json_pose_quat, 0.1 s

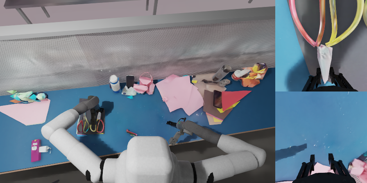R 300 -205 86, 27 27 -93, 29 89 34, 32. L 401 367 20, 0 0 -100, 0 100 0, 20. Camera 56 57 1256, 40 0 -92, 2 -100 1
{"right": {"position": [0.300, -0.205, 0.086], "rotation": [0.110, 0.170, 0.967, 0.157], "gripper": 0.032}, "left": {"position": [0.401, 0.367, 0.020], "rotation": [0.002, 0.000, 1.000, 0.000], "gripper": 0.020}}

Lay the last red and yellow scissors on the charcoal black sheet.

{"right": {"rotation": [0.110, 0.170, 0.966, 0.158]}, "left": {"position": [0.401, 0.367, 0.015], "rotation": [0.002, -0.003, 1.000, 0.000], "gripper": 0.032}}
